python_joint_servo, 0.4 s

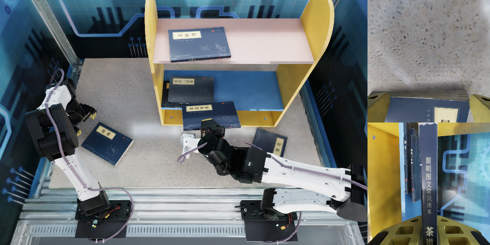R joints 71 62 51 -22 52 -59, 223 -66 264, 91 23 -34, 34 2 94, 8. L joints 20 112 82 -59 1 -40, 345 430 49, 1 0 -100, 86 -51 1, 75. Camera -167 -3 945, 50 1 -86, 0 -100 -1
right.servo_j([1.234, 1.088, 0.889, -0.375, 0.901, -1.038])
right.gripper.move(0.008)
left.servo_j([0.357, 1.957, 1.437, -1.024, 0.015, -0.691])
left.gripper.move(0.075)

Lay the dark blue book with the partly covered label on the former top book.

right.servo_j([1.044, 1.275, 0.901, -0.012, 0.801, -1.245])
right.gripper.move(0.000)
left.servo_j([0.357, 1.957, 1.437, -1.025, 0.017, -0.691])
